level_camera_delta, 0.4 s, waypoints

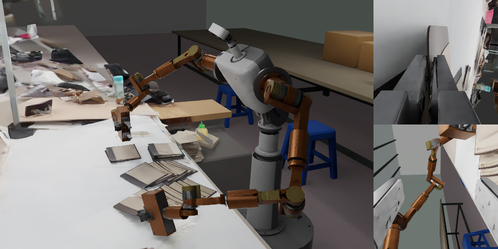R -269 644 1660, 40 6 -92, -2 100 5, 45. L -173 806 1233, -66 41 63, -29 -91 29, 2. Base. Head -8 57. Camera 862, 0 34 94, 100 0 0

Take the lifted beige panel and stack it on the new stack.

R500500500500500500501 L499484500507500507498 B500500500 E501500
